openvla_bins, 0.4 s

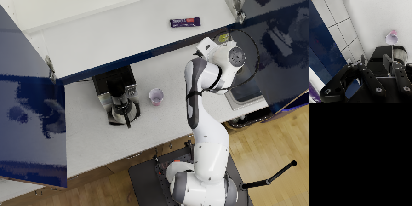R 189 -198 1263, -26 -12 96, -5 99 11, 44. Camera 1693, 0 -34 -94

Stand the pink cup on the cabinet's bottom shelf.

128 129 130 127 128 128 128
